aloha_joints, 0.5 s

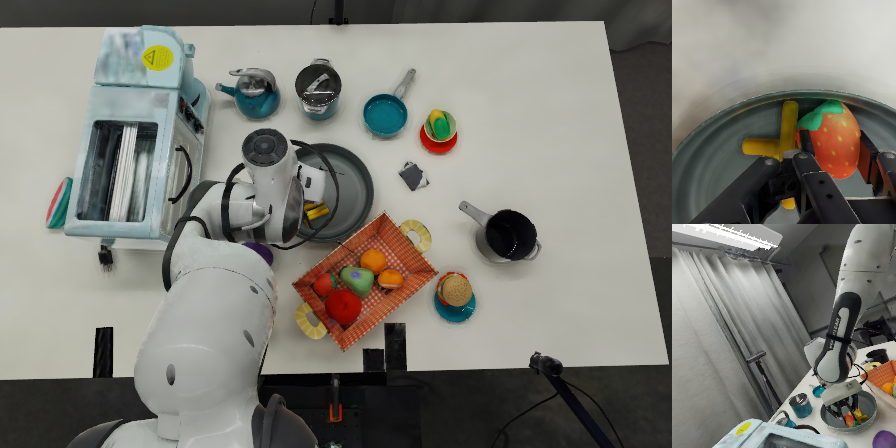R joints 6 31 -6 -112 5 143 52, 617 3 40, 0 0 -100, 82 57 0, 34. Camera 387 -101 920, 20 -1 -98, 0 -100 1
[0.110, 0.544, -0.110, -1.954, 0.090, 2.501, 0.909, 0.39]

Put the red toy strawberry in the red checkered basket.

[0.119, 0.445, -0.121, -1.961, 0.073, 2.410, 0.921, 0.00]
